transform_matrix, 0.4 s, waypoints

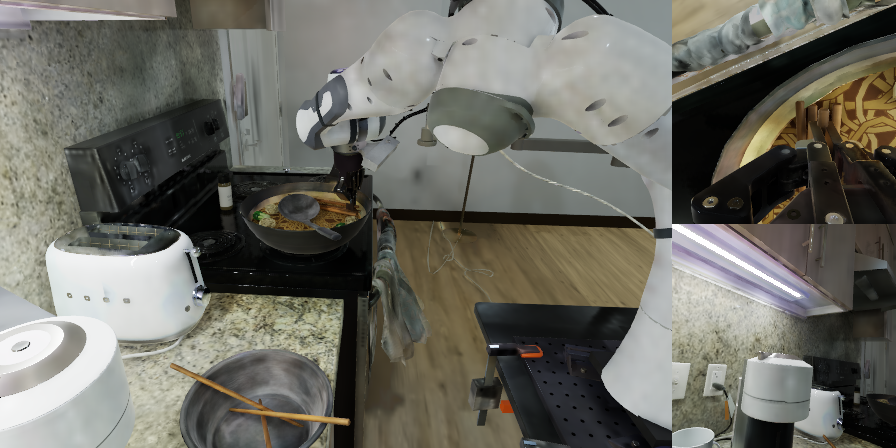R 471 -522 91, -5 -20 -98, 44 88 -20, 7. Camera 462 489 491, 4 -91 -41, -100 -5 0
matrix: -0.897 0.438 -0.050 0.471 0.439 0.876 -0.199 -0.522 -0.044 -0.200 -0.979 0.091; gripper: 0.007

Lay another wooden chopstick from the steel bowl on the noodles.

matrix: -0.900 0.433 -0.050 0.472 0.434 0.879 -0.197 -0.520 -0.041 -0.199 -0.979 0.091; gripper: 0.000
